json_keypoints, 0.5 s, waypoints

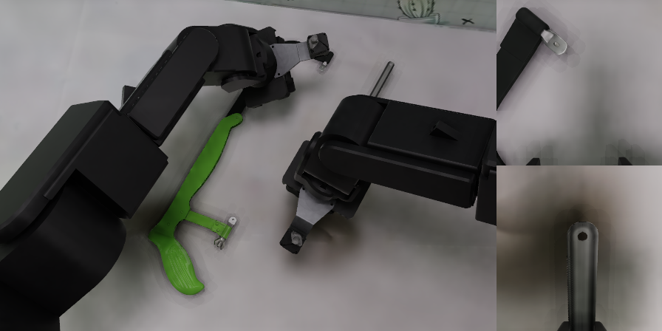R 407 -116 47, 0 0 -100, 50 87 0, 10. L 596 -70 39, 24 -46 -85, -96 -21 -16, 35. Camera 242 -21 781, 27 1 -96, 0 -100 -1
{"right": {"points": [407.3, -116.2, 166.8, 399.9, -128.6, 46.8, 414.9, -102.6, 46.9]}, "left": {"points": [567.2, -14.1, 141.0, 569.9, -75.2, 34.2, 622.8, -63.9, 43.1]}}

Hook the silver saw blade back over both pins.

{"right": {"points": [411.7, -53.6, 170.4, 407.5, -62.0, 50.4, 417.5, -44.6, 50.5]}, "left": {"points": [567.6, -12.8, 140.0, 569.4, -74.3, 33.2, 623.4, -62.8, 42.1]}}
